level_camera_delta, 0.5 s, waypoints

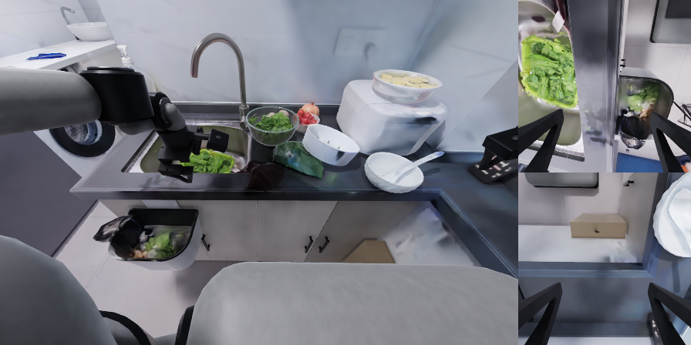R 470 246 214, 0 100 0, 0 0 100, 89. L -176 314 332, 1 98 17, -1 17 -98, 90. Base. Camera 436, 0 72 70, 100 0 0

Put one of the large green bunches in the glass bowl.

R500500500 L500500500500500500499 B525502500
